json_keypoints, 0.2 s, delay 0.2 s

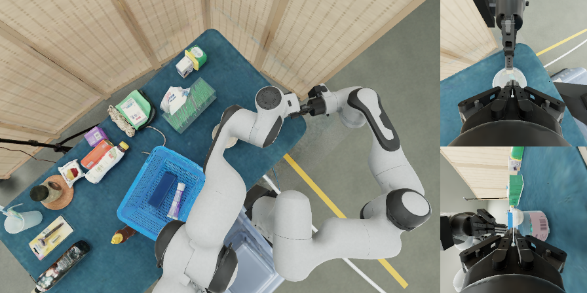R 293 -573 92, 40 91 -10, -5 -9 -99, 3. L 309 -514 124, -15 -26 -95, -91 41 3, 1. Camera 288 -201 1016, 8 -6 -99, -62 -79 0
{"right": {"points": [244.9, -681.9, 103.6, 293.9, -571.8, 102.7, 292.8, -573.8, 80.3]}, "left": {"points": [327.0, -482.0, 238.5, 299.7, -509.3, 124.3, 319.2, -517.9, 123.8]}}

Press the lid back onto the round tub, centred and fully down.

{"right": {"points": [242.6, -687.5, 105.0, 290.7, -577.3, 98.6, 289.3, -579.8, 78.3]}, "left": {"points": [327.2, -492.7, 235.1, 302.9, -521.9, 120.8, 321.2, -530.0, 120.8]}}
